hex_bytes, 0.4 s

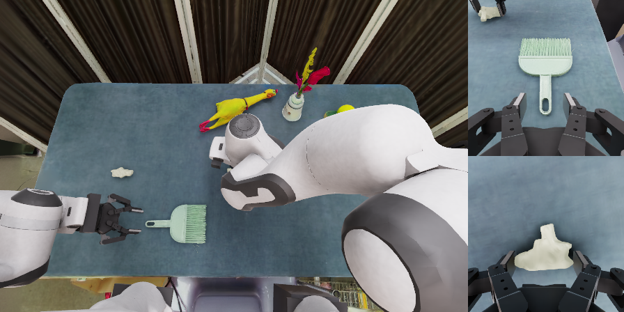R 28 818 271, 0 100 0, 21 0 98, 68. L -280 764 101, 72 70 1, 1 0 -100, 46. Camera 835, 1 93 38, 100 -1 0

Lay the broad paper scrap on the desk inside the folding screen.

8058007FA8008008009A180080080080080080075E
